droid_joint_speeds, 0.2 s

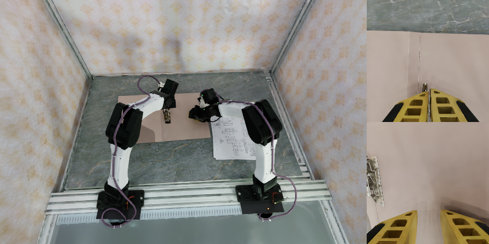R joints 26 117 72 -13 -23 37, 401 -37 22, 27 56 -78, 1 -81 -58, 24. L joints -24 122 89 -26 -19 -27, 480 107 58, 58 5 -81, 7 -100 -2, 0. Camera -185 46 914, 53 -3 -85, -5 -100 1

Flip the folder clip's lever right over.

[0.00, 0.00, 0.00, 0.00, 0.00, 0.00, 0.75, 0.02, 0.12, 0.05, 0.05, 0.01, 0.01, 1.00]
